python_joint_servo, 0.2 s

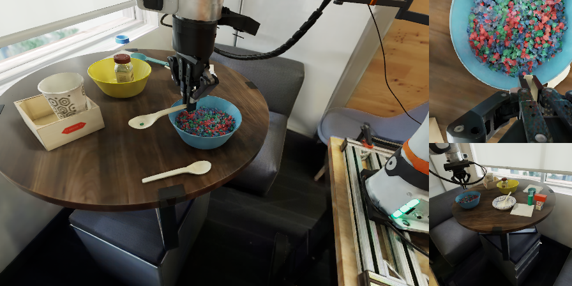R joints 16 3 -2 -125 1 129 -48, 533 133 116, 2 3 -100, -87 49 0, 9. Camera 371 508 379, 19 -72 -67, -94 -34 10
arm.servo_j([0.271, 0.052, -0.036, -2.176, 0.021, 2.260, -0.843])
arm.gripper.move(0.009)

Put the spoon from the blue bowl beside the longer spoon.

arm.servo_j([0.310, 0.148, -0.004, -2.088, 0.026, 2.278, -0.706])
arm.gripper.move(0.000)
